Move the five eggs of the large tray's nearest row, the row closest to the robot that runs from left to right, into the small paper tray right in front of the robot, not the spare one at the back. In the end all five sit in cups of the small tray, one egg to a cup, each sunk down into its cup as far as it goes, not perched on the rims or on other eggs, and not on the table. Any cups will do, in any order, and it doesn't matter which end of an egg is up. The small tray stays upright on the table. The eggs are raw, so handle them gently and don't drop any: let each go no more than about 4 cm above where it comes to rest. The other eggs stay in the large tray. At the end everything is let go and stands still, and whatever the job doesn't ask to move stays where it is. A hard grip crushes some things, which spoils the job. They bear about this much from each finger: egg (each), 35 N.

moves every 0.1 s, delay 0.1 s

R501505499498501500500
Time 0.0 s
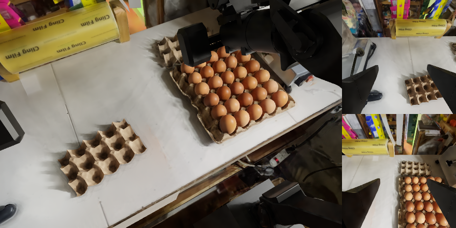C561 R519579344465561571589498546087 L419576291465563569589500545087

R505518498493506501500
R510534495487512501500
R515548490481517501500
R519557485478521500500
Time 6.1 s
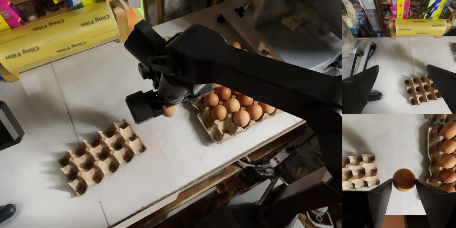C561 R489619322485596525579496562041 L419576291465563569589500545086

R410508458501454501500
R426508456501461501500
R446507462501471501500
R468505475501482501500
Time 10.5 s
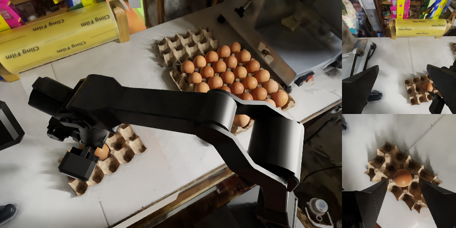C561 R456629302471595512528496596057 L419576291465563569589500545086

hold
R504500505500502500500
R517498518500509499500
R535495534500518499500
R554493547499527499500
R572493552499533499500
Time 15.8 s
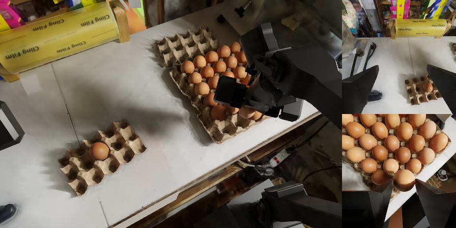C561 R551623327513595529596495472038 L419576291465563569589500545086

hold
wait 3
R497499502500499500500
R489496507500495500500
R477491513500489500500
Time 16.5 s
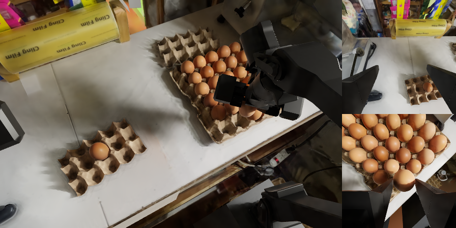C561 R549622328513595530596495474038 L419576291465563569589500545086

R463488519499482500500
R450486522499478500500
R438485521499474500500
R426486518500470500500
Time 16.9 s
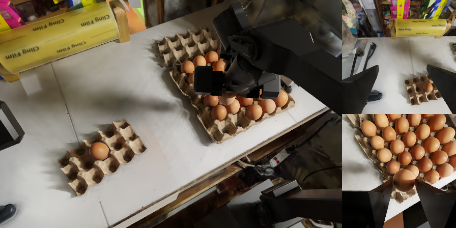C561 R534618335505595531600495498038 L419576291465563569589500545086

R416488512500467500500
R407491504500466500500
R403495494499465500500
R402499483500465500500
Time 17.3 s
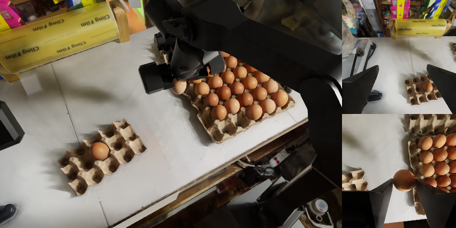C561 R501614338491595530591495542038 L419576291465563569589500545086

R403503472500466500500
R408506461500467500500
R417508455500468501500
R428511452500471501500
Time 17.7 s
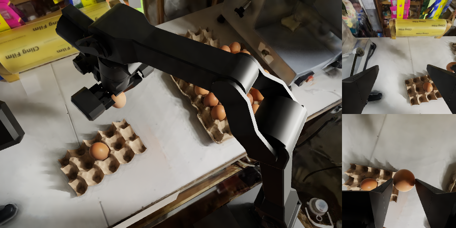C561 R460616324477595521557496582038 L419576291465563569589500545086

R440511453501476501500
R454510457501480500500
R468508467500485500500
R482504480500491500500
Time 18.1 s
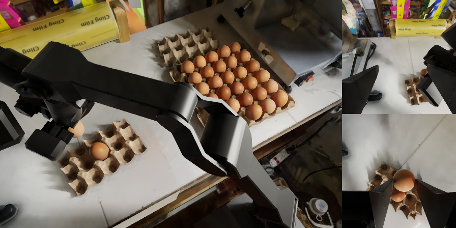C561 R442620308472595514533496594038 L419576291465563569589500545086

R493502493500497500500
hold
hold
hold
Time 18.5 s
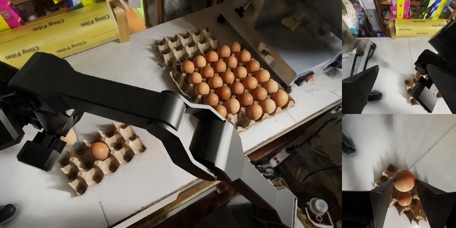C561 R439621305471595512528496596038 L419576291465563569589500545086

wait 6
R499506499
R500512500
R500515500
R501515500
R501514499
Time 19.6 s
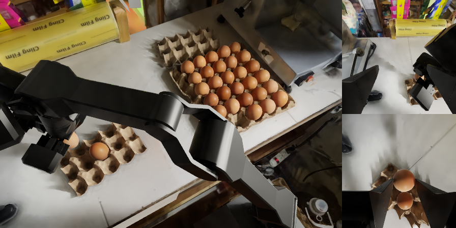C561 R439626305472595512528496596038 L419576291465563569589500545086

R500511500
R500511500
R500512500
R501515500
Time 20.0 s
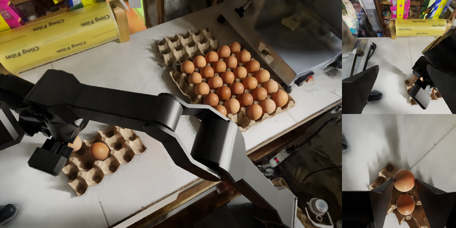C561 R440631305472595512528496596038 L419576291465563569589500545086

R500513499
R500511499
R500511500
R500508500
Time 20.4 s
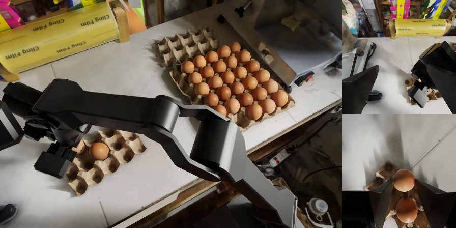C561 R440636305471595512528496596038 L419576291465563569589500545086

R500505500
R501504500
R500502500500500500520
R500501500500500500520
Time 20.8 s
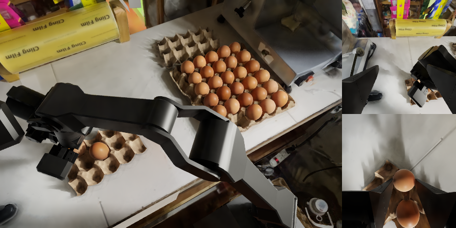C561 R440638304471595512528496596042 L419576291465563569589500545086

R500499500500500501512
hold
hold
hold
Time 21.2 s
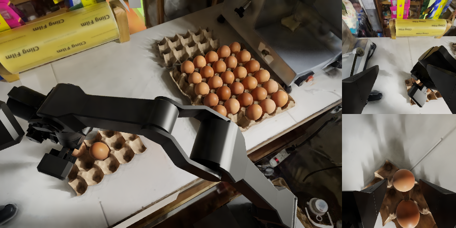C561 R440638305471595512528496596058 L419576291465563569589500545086

hold
R500494500
R500488501
R499484500
R500484500
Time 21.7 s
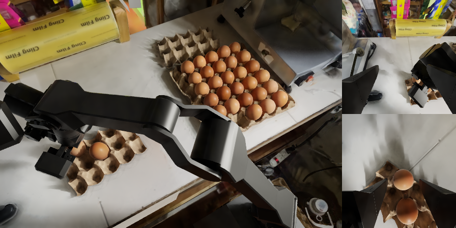C561 R440636305471595512528496596058 L419576291465563569589500545086

R500485500
R500489500
R500495500
hold
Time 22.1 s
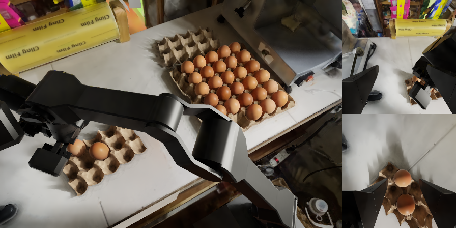C561 R440630305471595512528496596058 L419576291465563569589500545086

hold
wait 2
R504500505500502500500
R514496518500506500500
R530493535500512499500
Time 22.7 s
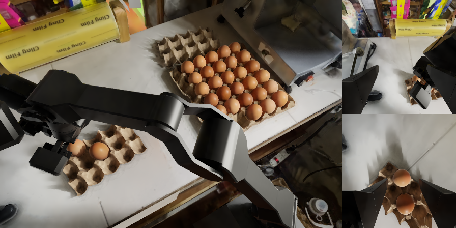C561 R442630307471595513531497595058 L419576291465563569589500545086

R546490551500519500500
R563488560500525500500
R580489562500529500500
R595490558500532499500
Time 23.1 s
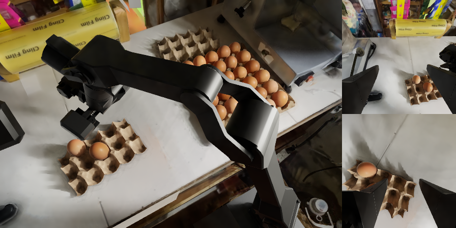C561 R461626326476595520555496583058 L419576291465563569589500545086

R605492549500534499500
R612495537500536500500
R615499523500537500500
R613502508500537500500
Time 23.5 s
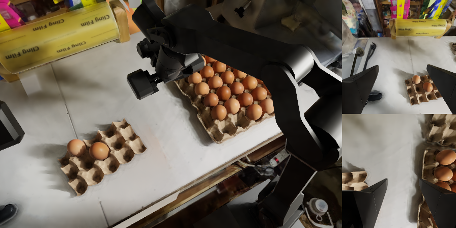C561 R507623346491595530591496542058 L419576291465563569589500545086

R605506494500536500500
R595509483500534500500
R581511475501530500500
R566511473501526500500
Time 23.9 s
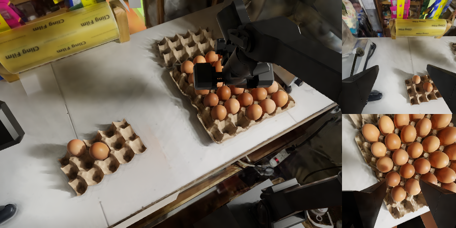C561 R541625342504595531600495501058 L419576291465563569589500545086

R551511474500522500500
R536509479500516500500
R520506486500509500500
R508502494500504500500
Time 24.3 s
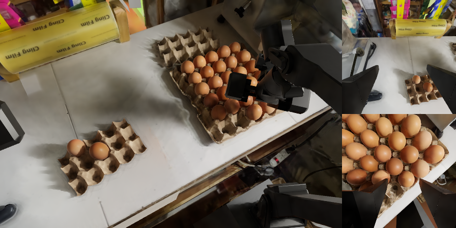C561 R560628333513595529596495474058 L419576291465563569589500545086

hold
hold
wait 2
R500506500
R500512500
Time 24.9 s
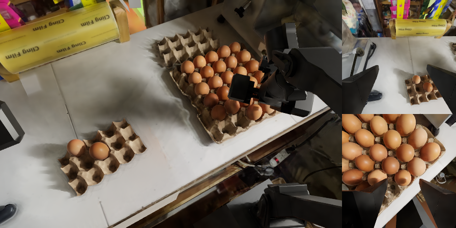C561 R561629333513595529596495472058 L419576291465563569589500545086

R501515500
R501516500
R501515500
R500514499
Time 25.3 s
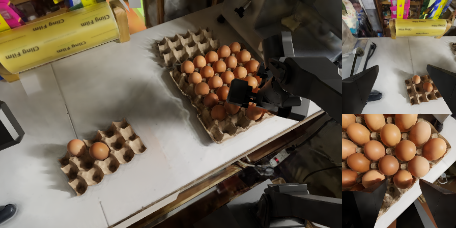C561 R561634333513595529596495472058 L419576291465563569589500545086

R500509499
R500506500
R500503500500500500495
R500501500500500500495
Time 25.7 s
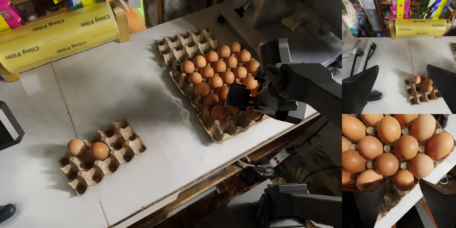C561 R561638333513595530596495472054 L419576291465563569589500545086

R500500500500500500492
R500500500500500500492
R500500500500500500492
R500500500500500500492
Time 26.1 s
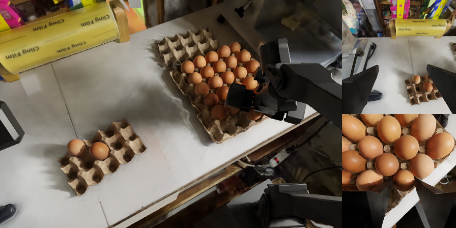C561 R561638333513595530596495472043 L419576291465563569589500545086

R500500500500500500492
R500500500500500500493
R500500500500500500495
R500500500500500500495
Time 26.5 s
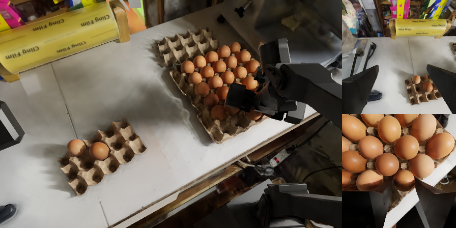C561 R561638333513595530596496472037 L419576291465563569589500545086

R500494500500500500506
R500488500
R500485500
R500485500
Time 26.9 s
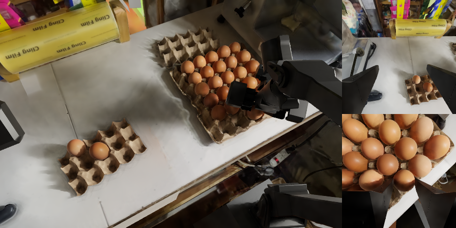C561 R561634332513595529596495472037 L419576291465563569589500545086

R500485501
R500485501
R500484500
R500484500
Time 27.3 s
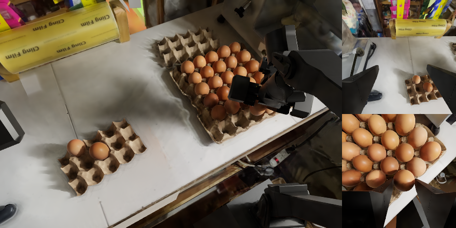C561 R561628333513595529596495471037 L419576291465563569589500545086

R500485500
R499485500
R499484500
R500484500
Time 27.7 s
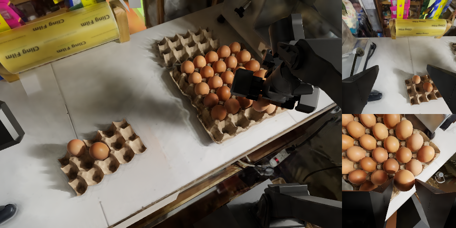C561 R561622333513595529596495471037 L419576291465563569589500545086

R500491500
R500497500
hold
hold
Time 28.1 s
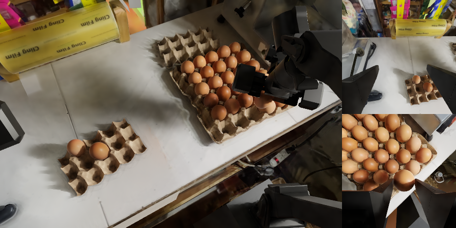C561 R561620333513595529596495471037 L419576291465563569589500545086

R496500501500498500500
R488499505500493500500
R475498508500487500500
R462498510500481500500
R450498509499476501500
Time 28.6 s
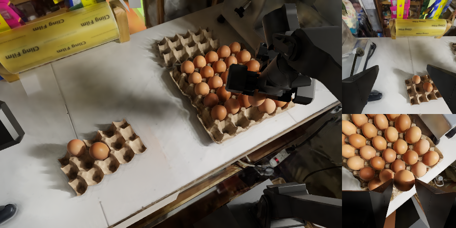C561 R553619335509595531599495487037 L419576291465563569589500545086

R439498506499472501500
R429498502500468500500
R423499494500465500500
R419499486500464500500
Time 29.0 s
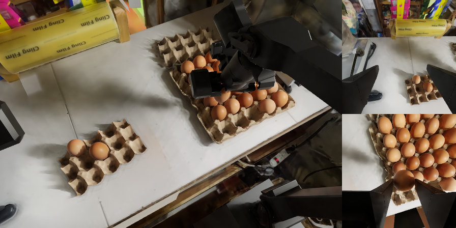C561 R531619336497595531597495524037 L419576291465563569589500545086

R417499477500463500500
R419500468500463500500
R423501460500464501500
R430501454500466501500
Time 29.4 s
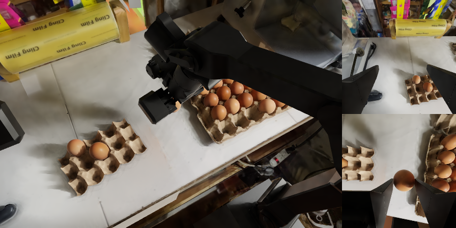C561 R496619324480595524568496573037 L419576291465563569589500545086

R439502452500469500500
R450502453500473500500
R461502459500478501500
R472501468500484501500
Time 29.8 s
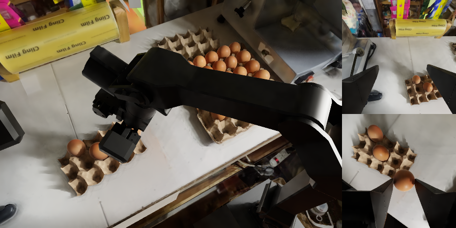C561 R476620306472595515536496593037 L419576291465563569589500545086

R484501480500491500500
R494501492500497500500
R499501499
hold
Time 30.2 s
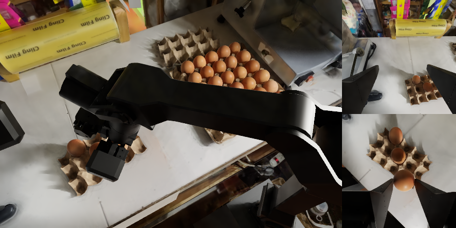C561 R472620301470595513528496596037 L419576291465563569589500545086

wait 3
R500506499
R500512499
R500515500
R500515500
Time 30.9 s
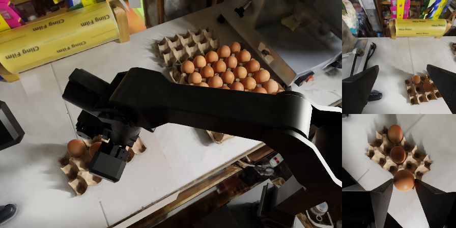C561 R472623301470595513529496596037 L419576291465563569589500545086

R500515500
R501513500
R501514500
R500514499
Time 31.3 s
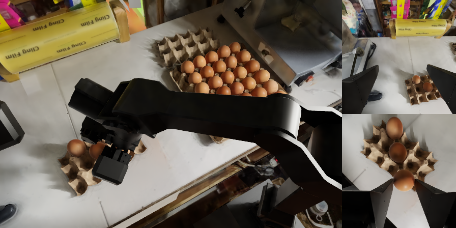C561 R472629301470595513529496596037 L419576291465563569589500545086

R500515500
R500513500
R501513500
R501512500
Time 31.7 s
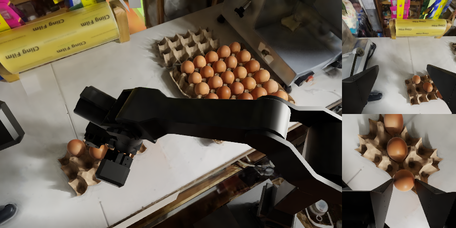C561 R472634301470595513529496596037 L419576291465563569589500545086

R501510499
R500506500
R500504500
R500502500500499500521
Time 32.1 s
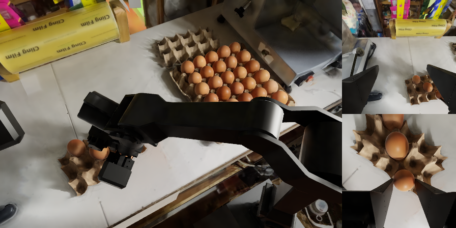C561 R473638301470595513529496596037 L419576291465563569589500545086

R500501499499499500521
R500500499500500500513
hold
hold
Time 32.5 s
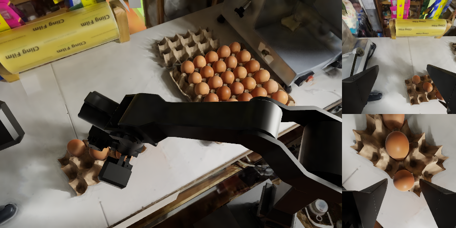C561 R472638300470595512528496596059 L419576291465563569589500545086

hold
hold
R500494500
R500489500
R500485500
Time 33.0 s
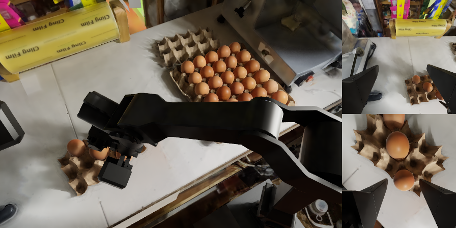C561 R472636301470595512528496596059 L419576291465563569589500545086

R500485500
R500485500
R500489500
R500495500
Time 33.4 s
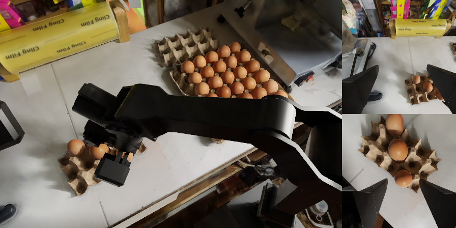C561 R472631301470595512528496596059 L419576291465563569589500545086

hold
hold
hold
R502499504500502500500
R509499514500506500500
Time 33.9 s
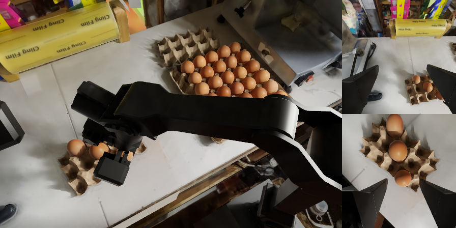C561 R472630301470595512528496596059 L419576291465563569589500545086

R519499527499511500500
R531499539500517500500
R543499547500522499500
R553498551500526499500
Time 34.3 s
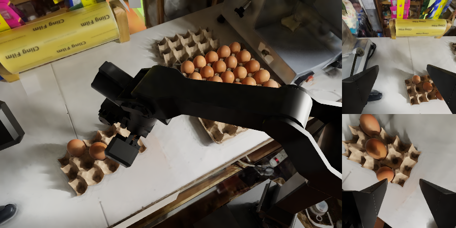C561 R481630312473595517545496589059 L419576291465563569589500545086

R563498552499529500500
R573498549500532501500
R580498543500534500500
R585499534500535500500
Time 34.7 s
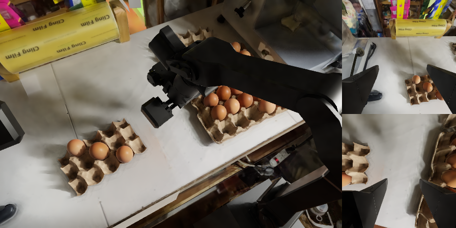C561 R506628333482595527577496563059 L419576291465563569589500545086

R588500525500535500500
R587501515500535500500
R582501505500533500500
R576500498500531500500
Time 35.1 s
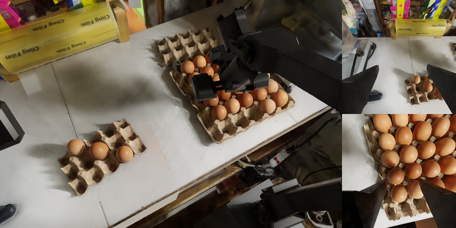C561 R540628342497595532598496519059 L419576291465563569589500545086

R568501491500528500500
R557501488500525500500
R545501487500520500500
R532501489500515500500
